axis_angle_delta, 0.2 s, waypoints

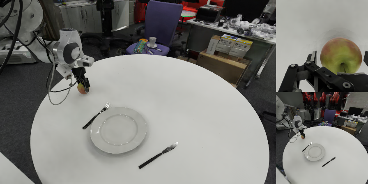R 611 176 28, 0 0 -100, 28 96 0, 88. Camera 164 -444 584, 68 37 -64, 50 -87 2

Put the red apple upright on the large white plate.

position: 0.0 -0.1 0.2; rotation: 0.65 -0.74 0.18 0.2; gripper: 8.4
